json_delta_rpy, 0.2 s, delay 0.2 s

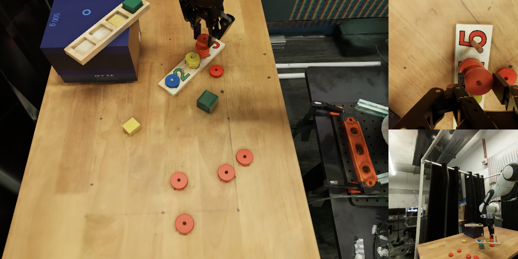R 548 -167 68, 0 0 -100, -82 57 0, 36. Camera 545 335 554, 2 -45 -89, -100 -6 0

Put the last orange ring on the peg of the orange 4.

{"arm": {"position": {"x": 0.0, "y": 0.3, "z": -0.8}, "grip": 0.00}}
